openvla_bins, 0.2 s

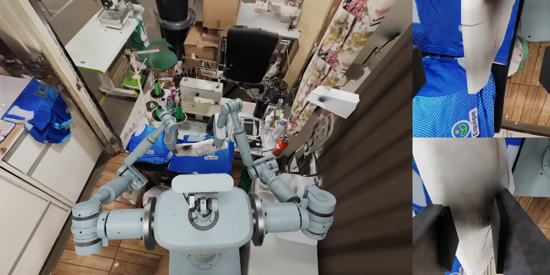R 50 30 1290, -11 51 85, 4 86 -51, 19. L -176 42 1332, 6 47 88, -7 88 -46, 88. Camera 1431, 1 -51 -86

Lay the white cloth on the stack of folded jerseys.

128 128 128 128 128 128 0 130 129 133 129 128 130 239
